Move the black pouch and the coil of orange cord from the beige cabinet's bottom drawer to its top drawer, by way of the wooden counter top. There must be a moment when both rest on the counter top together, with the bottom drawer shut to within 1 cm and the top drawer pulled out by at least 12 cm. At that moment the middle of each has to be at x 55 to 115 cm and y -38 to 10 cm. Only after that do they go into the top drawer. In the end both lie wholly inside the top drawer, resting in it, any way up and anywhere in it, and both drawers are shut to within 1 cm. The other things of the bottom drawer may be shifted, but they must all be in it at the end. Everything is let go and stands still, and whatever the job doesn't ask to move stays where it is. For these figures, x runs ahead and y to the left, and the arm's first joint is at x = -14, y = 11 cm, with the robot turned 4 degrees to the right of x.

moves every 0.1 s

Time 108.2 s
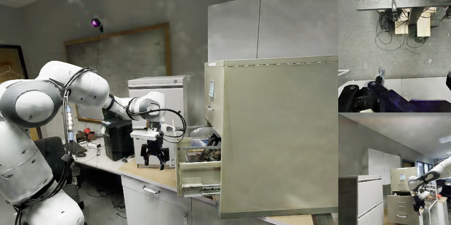C514 R477614432492597476418508557087e408517360

R500498506501503498474
R501495513502506497474
R502490525503512494477
R502486535504517492487
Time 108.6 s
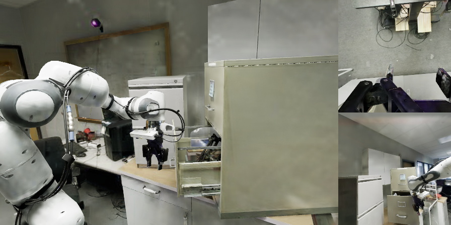C514 R477613435495597478422510562063e408517360

R503482543505520490500
R504481548506522490500
R506480549507523490500
R508480549507524491500
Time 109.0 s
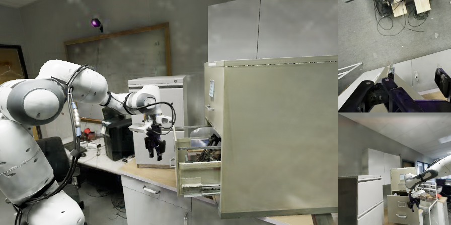C514 R479607447502599484438514577062e408517363

R510479548507524491500
R512479547507524491500
R513478546508523490500
R515477545508523490500
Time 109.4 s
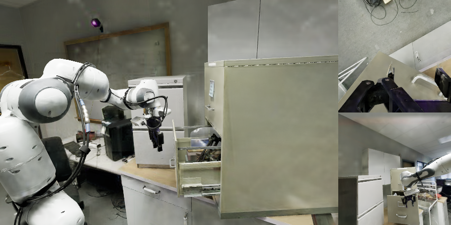C514 R481601461509599492458511590062e410517366

R516474543508523489500
R517473541508523489500
R517469540508522489500
R517466539508522489500
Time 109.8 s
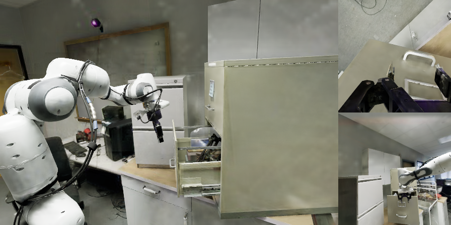C514 R485593472519598498480506598062e412517370

R516461534507519490500
R515457529506516492500
R513449519504511495500
R510442510501508498500
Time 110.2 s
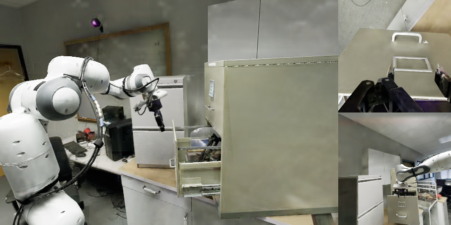C514 R488580480527596502494499600062e413518373

R507455504499505499500
R505472502499503500500
R503490502498503500500
R502499501497502501500
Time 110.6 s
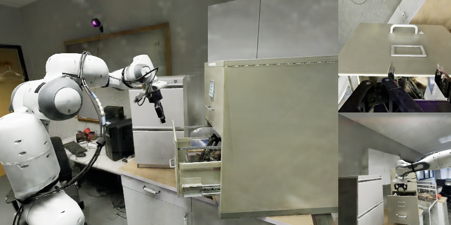C514 R489571481528596503496498600062e413518373

R501501501497502501500
hold
R501498500
R500498500
